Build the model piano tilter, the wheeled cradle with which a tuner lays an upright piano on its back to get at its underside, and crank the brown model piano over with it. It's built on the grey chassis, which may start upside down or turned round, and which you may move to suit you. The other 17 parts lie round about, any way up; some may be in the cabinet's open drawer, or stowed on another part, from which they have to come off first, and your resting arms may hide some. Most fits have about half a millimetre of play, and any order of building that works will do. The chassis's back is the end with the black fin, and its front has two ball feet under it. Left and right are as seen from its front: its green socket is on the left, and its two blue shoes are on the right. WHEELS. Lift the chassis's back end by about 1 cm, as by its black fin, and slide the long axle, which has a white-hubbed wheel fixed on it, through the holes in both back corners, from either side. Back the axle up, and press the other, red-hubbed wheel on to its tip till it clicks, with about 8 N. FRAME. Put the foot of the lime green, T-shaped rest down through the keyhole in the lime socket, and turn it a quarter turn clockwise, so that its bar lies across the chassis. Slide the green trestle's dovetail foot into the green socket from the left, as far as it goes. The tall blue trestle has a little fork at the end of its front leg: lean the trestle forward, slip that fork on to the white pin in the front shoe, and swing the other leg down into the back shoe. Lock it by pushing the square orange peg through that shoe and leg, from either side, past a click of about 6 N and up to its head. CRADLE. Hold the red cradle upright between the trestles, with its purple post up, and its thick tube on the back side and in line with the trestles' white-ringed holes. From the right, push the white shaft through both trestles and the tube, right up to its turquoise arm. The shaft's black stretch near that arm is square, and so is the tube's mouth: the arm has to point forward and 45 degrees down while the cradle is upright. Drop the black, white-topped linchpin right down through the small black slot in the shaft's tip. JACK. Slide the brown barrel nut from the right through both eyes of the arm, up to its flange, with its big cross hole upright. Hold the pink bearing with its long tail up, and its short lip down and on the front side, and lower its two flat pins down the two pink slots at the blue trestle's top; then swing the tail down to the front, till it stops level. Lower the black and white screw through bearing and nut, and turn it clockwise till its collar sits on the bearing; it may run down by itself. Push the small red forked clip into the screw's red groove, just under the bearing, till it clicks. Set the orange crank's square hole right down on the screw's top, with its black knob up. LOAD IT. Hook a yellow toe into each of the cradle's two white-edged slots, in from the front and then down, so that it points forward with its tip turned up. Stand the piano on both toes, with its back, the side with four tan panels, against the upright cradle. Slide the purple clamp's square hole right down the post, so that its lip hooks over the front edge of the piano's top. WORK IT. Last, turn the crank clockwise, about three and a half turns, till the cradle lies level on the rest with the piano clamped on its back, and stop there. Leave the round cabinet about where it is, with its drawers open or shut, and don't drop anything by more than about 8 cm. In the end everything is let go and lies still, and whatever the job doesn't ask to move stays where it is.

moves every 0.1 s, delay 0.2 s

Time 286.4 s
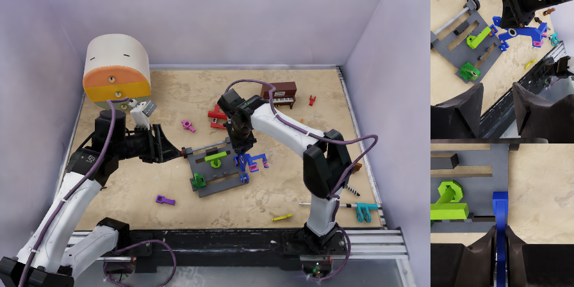C561 R517718363495598517596500529010 L473679347574547547566434463038

R500506498
R500505498
R500503499
hold
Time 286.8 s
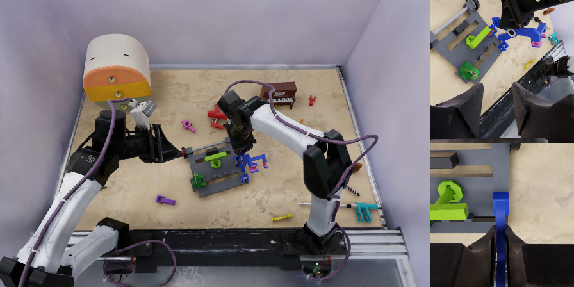C561 R518719362495598517596500529010 L473679347574547547565434463038

hold
hold
hold
hold
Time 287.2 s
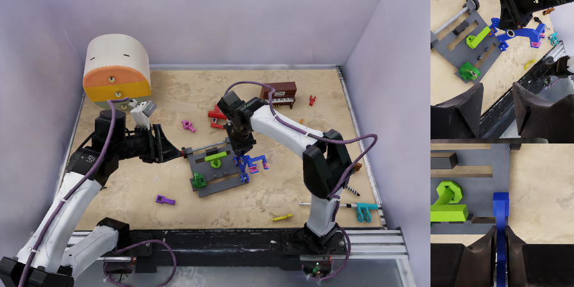C561 R518720362495598517596500529010 L473679347574547547565434463038

R501501498
R501501497
R501502496
R500501497
R500501497
hold
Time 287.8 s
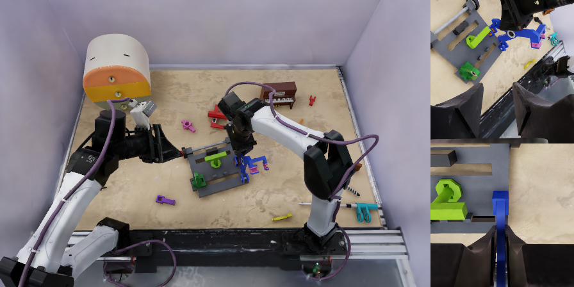C561 R518720361495598517596500529010 L473679347574547547565434463038

hold
hold
hold
R501502498
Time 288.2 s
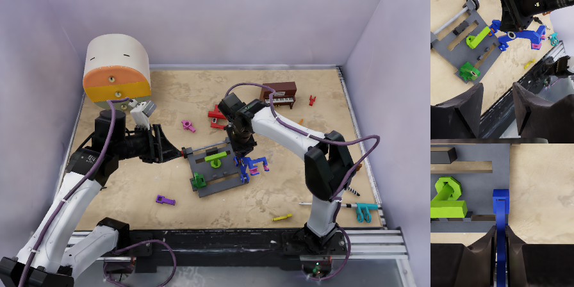C561 R518720361495598517596500529010 L473679347575547547565434463038

R502503495
R502503495
R502502495
R502503495
R501503496
R501503495
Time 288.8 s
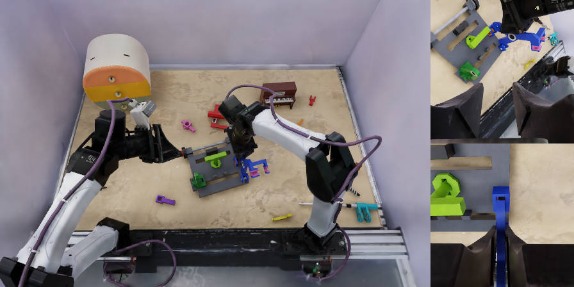C561 R519721359494598517596500529010 L473679347575547547565434463038

R502503495
R502503496
R502503495
R502503495
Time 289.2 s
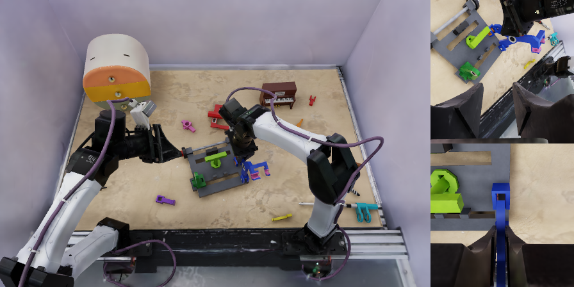C561 R519722357495598517596500529010 L473679347575547547565434463038

R501503496
R501502498
hold
hold
